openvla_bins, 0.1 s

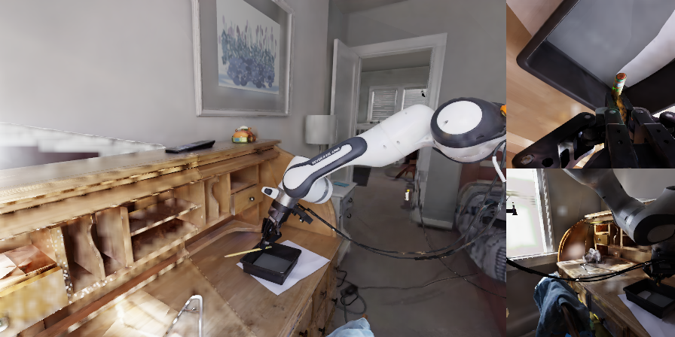R 35 276 883, -43 90 10, 26 22 -94, 8. Camera 537, -1 -98 -21

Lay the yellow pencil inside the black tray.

140 127 131 127 129 126 1
